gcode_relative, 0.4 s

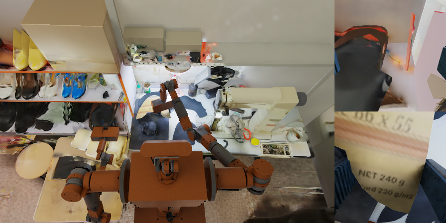R 514 13 111, -1 -2 -100, 34 -94 2, 59. L 464 391 95, 94 -1 -35, -2 -100 -2, 88. Camera -167 -6 1323, 50 0 -87, -2 -100 -1

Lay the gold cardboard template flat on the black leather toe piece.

T1 G91 G1 X-19.9 Y-23.5 Z1.5 A0.1 B-0.2 C1.0 S52.8
